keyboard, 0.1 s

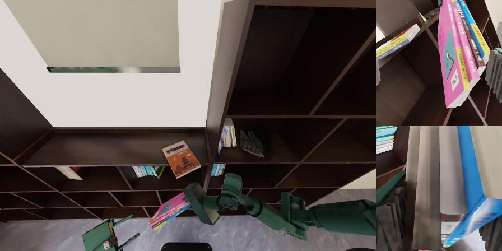R 2 689 222, -42 86 28, 56 49 -67, 37. L -241 713 133, 84 5 54, 45 50 -74, 76. Base. Camera 1116, 0 66 75, 100 -1 0

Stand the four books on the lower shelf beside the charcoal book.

R> d27 f13 w1 i3 q3 l4 x37 L> a4 r1 s2 x1
